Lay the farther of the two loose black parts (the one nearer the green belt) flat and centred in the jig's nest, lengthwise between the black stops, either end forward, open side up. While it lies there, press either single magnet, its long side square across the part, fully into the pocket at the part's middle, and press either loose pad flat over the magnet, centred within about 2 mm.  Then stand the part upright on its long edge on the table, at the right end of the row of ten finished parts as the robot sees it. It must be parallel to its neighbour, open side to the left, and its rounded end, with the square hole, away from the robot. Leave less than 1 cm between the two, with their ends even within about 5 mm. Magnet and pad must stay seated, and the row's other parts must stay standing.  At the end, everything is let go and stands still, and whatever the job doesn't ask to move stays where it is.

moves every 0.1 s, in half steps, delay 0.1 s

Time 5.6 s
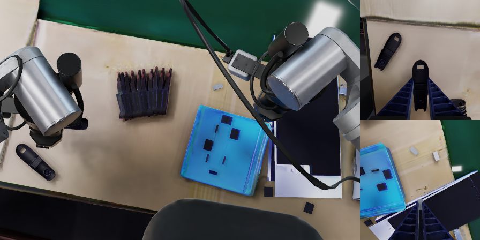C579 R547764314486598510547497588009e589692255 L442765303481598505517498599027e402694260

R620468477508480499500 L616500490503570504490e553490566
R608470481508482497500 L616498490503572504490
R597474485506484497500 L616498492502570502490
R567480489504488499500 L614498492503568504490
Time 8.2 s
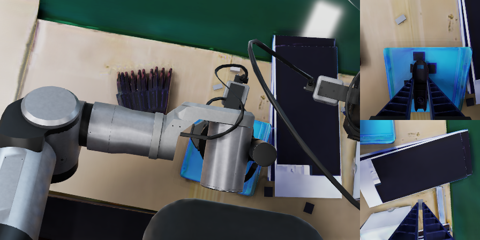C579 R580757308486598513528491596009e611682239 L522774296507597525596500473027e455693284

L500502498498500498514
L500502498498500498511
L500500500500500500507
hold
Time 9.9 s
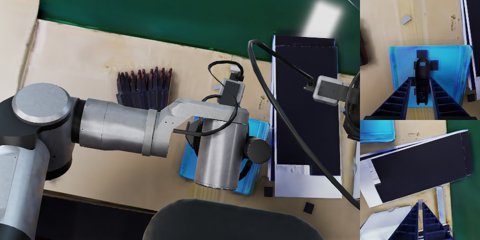C579 R580757308486598513528491596009e611682239 L520770296507597525596500472037e451692285

R466506489e499500504 L448462504504500497500
R438510480 L414476506506500497505
R419512472 L395486505506502497505
R397516466 L383490504506500499500
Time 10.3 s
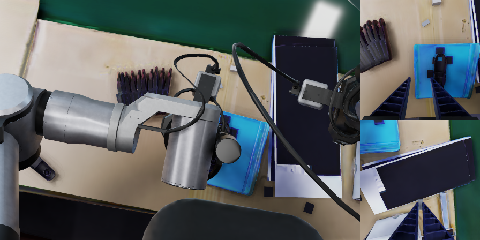C579 R571758305486598514529491595009e609684240 L506763298508596528596500473040e437688286

R387518463 L383488502506502499500
R383516462 L383488500506502497500
R385516462 L383488502508500497500
R385516462 L397490502506500499500e398464441
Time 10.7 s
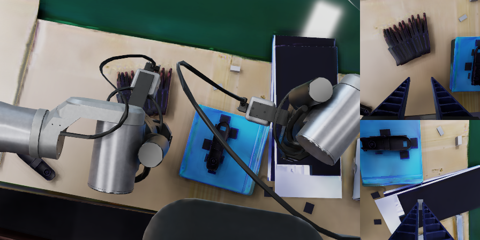C579 R549761299486598514530491595009e601691245 L481760300509594533596500472042e412680281

R387516461 L409492500504502499500e416462441
R401518473 L437494500
R414522483 L456496501502500498500
R444522493 L482496501
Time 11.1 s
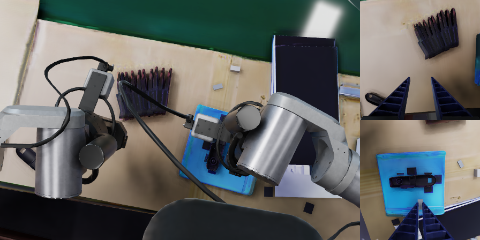C579 R529764293485598514529491595009e589698249 L465759301509593535596501472042e397673271

R463520498 L494500501
R484512501 L504500499
R494504499e499492508
Re503492508
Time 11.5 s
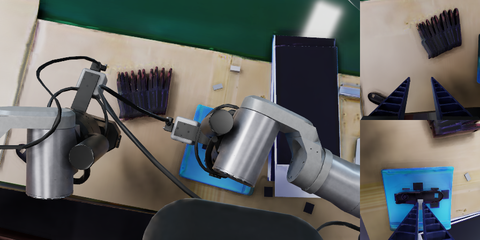C579 R520768292486598513528491596009e582701252 L462759301510593536596500472042e394671269

hold
hold
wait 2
R493514497
R489526496500498500491
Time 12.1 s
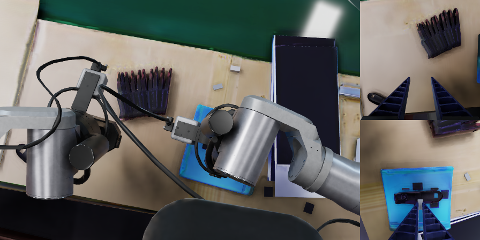C579 R520768293486598514528491595009e583700252 L462759301511593536596500472042e395671269

R491524495
R498516498
R500510500
R500508500
